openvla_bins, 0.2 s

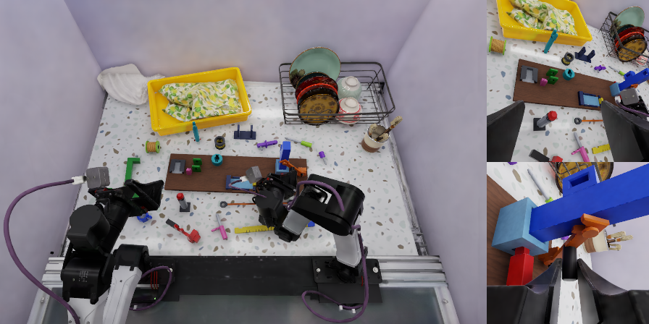R 156 37 998, 28 -80 54, 43 -40 -81, 16. L -251 58 777, 19 -75 64, 88 -15 -45, 85. Camera 966, 1 -49 -87

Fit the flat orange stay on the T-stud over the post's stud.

128 128 128 128 127 128 0 128 128 128 128 128 128 255
